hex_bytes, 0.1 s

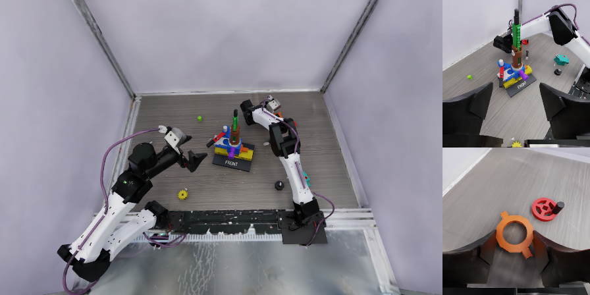R 269 930 697, 88 26 40, 42 0 -91, 64. L -109 638 363, 75 13 65, 66 0 -76, 89. Camera 956, -3 87 49, 100 3 0

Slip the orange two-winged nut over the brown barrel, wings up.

87E8087DC8037FB805BD2800800800800800800006
